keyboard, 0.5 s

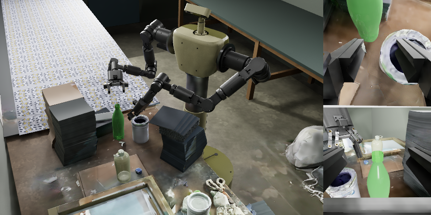R -280 1090 1765, 15 14 -98, -99 0 -15, 77. L -170 1176 1627, -42 83 38, 67 0 74, 42. Camera 1385, 0 56 83, 100 0 0

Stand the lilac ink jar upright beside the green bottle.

L> d19 r101 s17 z2
